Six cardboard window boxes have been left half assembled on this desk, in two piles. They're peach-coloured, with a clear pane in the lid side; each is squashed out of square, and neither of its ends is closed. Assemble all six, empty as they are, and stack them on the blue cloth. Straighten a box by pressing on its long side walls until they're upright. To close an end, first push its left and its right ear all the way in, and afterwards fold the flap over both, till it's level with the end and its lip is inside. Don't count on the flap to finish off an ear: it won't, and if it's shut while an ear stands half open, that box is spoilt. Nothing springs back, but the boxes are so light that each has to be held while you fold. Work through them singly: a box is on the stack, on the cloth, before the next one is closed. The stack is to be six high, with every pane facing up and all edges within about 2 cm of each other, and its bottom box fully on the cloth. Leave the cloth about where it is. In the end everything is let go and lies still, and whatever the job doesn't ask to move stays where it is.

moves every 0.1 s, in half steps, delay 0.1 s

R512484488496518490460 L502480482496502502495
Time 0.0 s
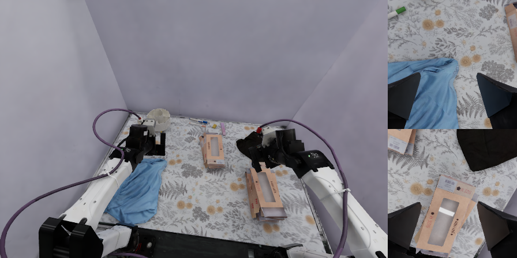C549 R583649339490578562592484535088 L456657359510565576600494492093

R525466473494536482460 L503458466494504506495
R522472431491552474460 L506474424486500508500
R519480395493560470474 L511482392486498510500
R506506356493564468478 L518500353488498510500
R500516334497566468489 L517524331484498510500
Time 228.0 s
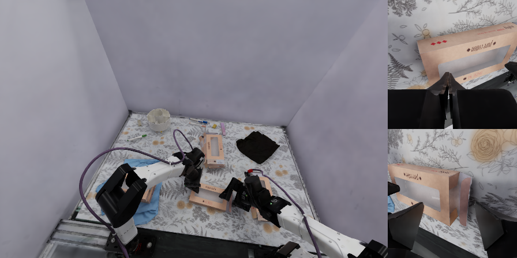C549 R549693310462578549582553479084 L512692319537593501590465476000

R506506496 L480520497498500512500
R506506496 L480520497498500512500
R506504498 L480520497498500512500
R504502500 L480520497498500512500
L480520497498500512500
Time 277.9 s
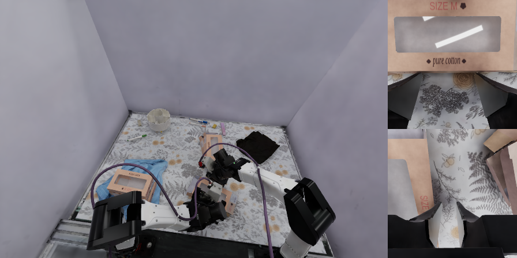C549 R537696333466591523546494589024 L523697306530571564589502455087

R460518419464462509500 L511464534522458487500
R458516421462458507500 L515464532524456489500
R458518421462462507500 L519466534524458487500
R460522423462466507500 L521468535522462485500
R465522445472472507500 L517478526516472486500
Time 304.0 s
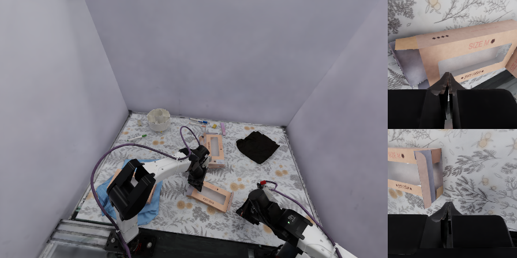C549 R557687296479583551583543464000 L515692321536593495586465462000

R454570507507500538500 L482522500498500510500
R460574501503498532500 L482522500498500510500
R455528525509500524500 L482522500498500510500
R451496541513502520500 L482522500498500510500
R451480543514502516500 L482522500498500510500
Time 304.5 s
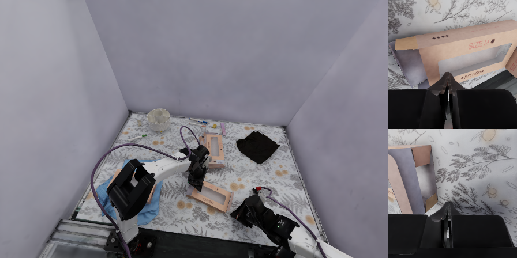C549 R551699297470580553576553463000 L515692321536593495586465462000

R455478539512502512500 L482522500500500510500
R461480535510502508500 L482522500498500510500
R465484529508502506500 L482522500498500510500
R500500500500500500500 L482522500498500510500
L482522500498500510500
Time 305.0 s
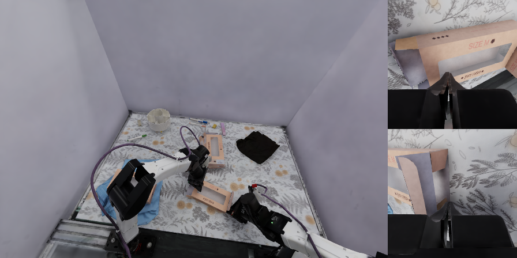C549 R548699299470579553577553464000 L516692321536593495586465462000

R498496500 L482522498498500510500
L482522498498500510500
L482522498498500510500
R514504486500496504500 L482522498498500510500
R529510471498494504500 L482522498498500510500
R539492471496494498500 L482522498498500510500
R545476475494496488500 L482522498498500510500
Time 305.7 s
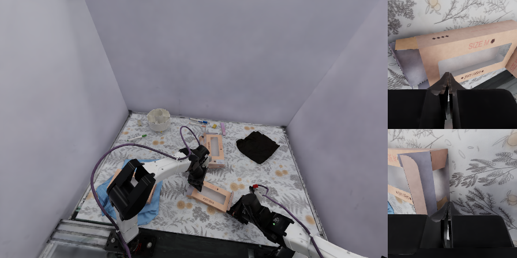C549 R551696298469577555575556464000 L516692321536593495586465462000

R553454477489498472500 L482522498498500510500
R559432478485500460500 L482522498498500510500
R544422487481500454500 L482522498498500510500
R530432487475500447500 L482522498498500510500
R512464492473498449500 L482522498498500510500
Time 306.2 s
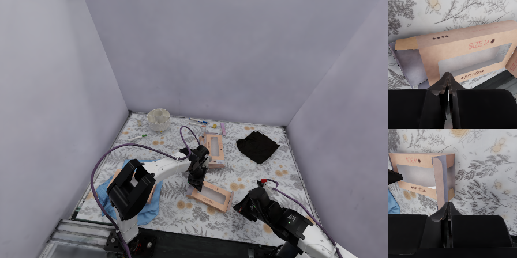C549 R554679300479581555580546462000 L516692321536593495586465462000

R500490494471496453500 L482522498498500510500
R514510490479498465500 L482522498498500510500
R522506487487502478500 L482522498498500510500
R522504487494502486500 L482522498498500510500
R518504490496502490500 L482522498498500510500
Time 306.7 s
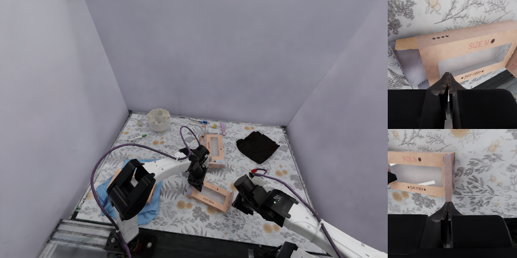C549 R553678300493590544588526461000 L516692321536593495586465462000

R512502494498502494500 L482522498498500510500
R510502496 L482522498498500510500
R508500496 L482522498498500510500
R506500498 L482522498498500510500
L482522498498500510500
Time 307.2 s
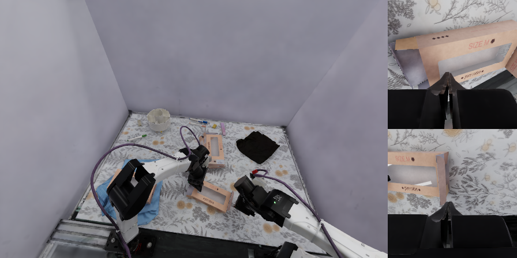C549 R554678299496590543589523460000 L516692321536593495586465462000

L482522498498500510500
L482522498498500510500
L482522498498500510500
L482522498498500510500
R498498502500500500500 L482522498498500510500
R498498502500500498500 L482522498498500510500
R498498502 L482522498498500510500
L482522498498500510500
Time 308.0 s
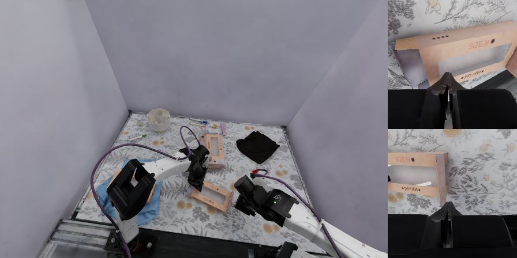C549 R554677299496590544589523460000 L516692321536593495586465462000

R500506498 L482522498498500510500
R500506498 L482522498498500510500
R500506498 L482522498498500510500
L482522498498500510500
L482522498498500510500
